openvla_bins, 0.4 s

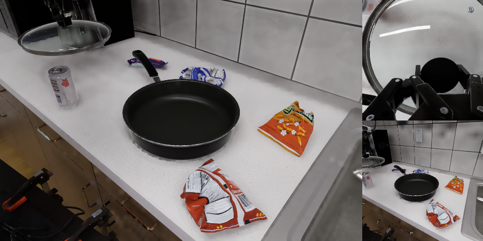R -360 -304 813, 0 80 60, -74 -40 54, 59. Camera 423, 0 -80 -60

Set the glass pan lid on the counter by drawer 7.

128 155 147 128 128 128 53
